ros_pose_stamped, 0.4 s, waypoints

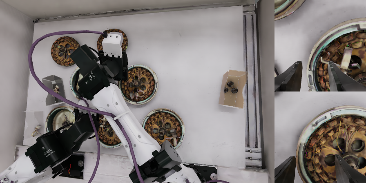R 432 -20 143, 54 -8 -84, -13 -99 2, 45. L 245 100 120, 54 6 -84, -19 -96 -19, 29. Camera 292 -197 698, 9 19 -98, 2 -98 -19
right_pose: {position: {x: 0.4322, y: -0.0204, z: 0.1427}, orientation: {x: 0.956, y: -0.060, z: 0.285, w: 0.026}}
right_gripper: {position: 0.0453}
left_pose: {position: {x: 0.2452, y: 0.1002, z: 0.1197}, orientation: {x: -0.951, y: 0.120, z: -0.278, w: 0.064}}
left_gripper: {position: 0.0291}

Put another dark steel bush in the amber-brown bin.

right_pose: {position: {x: 0.4274, y: 0.0025, z: 0.1369}, orientation: {x: 0.956, y: -0.007, z: 0.292, w: 0.009}}
right_gripper: {position: 0.0462}
left_pose: {position: {x: 0.3106, y: 0.1547, z: 0.1320}, orientation: {x: -0.975, y: 0.123, z: -0.186, w: 0.001}}
left_gripper: {position: 0.0342}
